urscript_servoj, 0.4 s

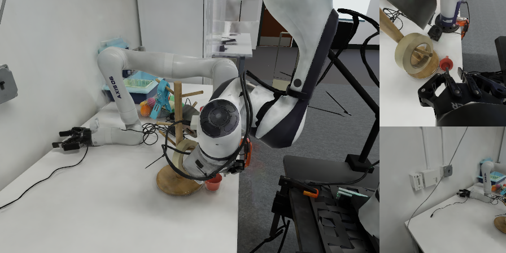R joints -5 19 0 -145 -74 144 -30, 411 -120 96, 2 -58 -81, -100 -7 2, 32. Camera 375 457 561, 18 -86 -48, -98 -21 0
servoj([-0.0807, 0.3296, 0.0053, -2.5315, -1.2849, 2.5155, -0.5231])
rq_move(161)

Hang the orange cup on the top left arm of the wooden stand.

servoj([-0.0503, 0.3813, 0.0036, -2.4849, -1.3455, 2.4829, -0.4450])
rq_move(163)
